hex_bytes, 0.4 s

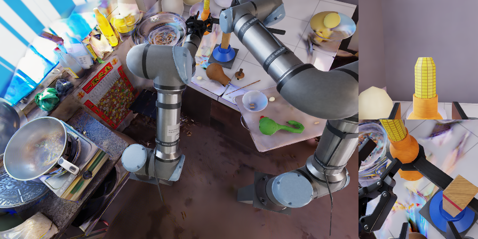R 164 638 813, -30 87 39, 93 17 33, 46. L 58 655 900, 36 -10 93, 93 4 -36, 60. Camera 973, -10 91 41, 99 11 0

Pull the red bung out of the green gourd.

80080080080080080078981A7FC7AF80080080050C
